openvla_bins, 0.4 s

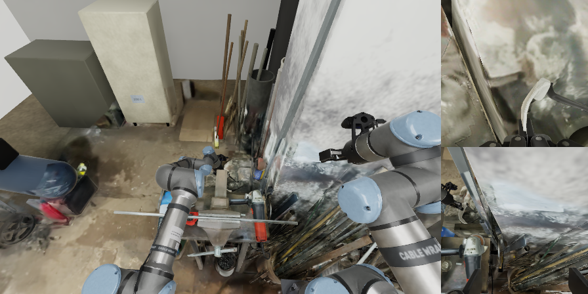R 392 45 681, 1 26 96, 100 2 -2, 88. L 28 242 1511, 36 71 61, 86 1 -52, 3. Camera 1079, 1 -67 -74

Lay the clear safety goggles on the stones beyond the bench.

128 128 128 128 128 128 255 128 128 128 128 128 128 0
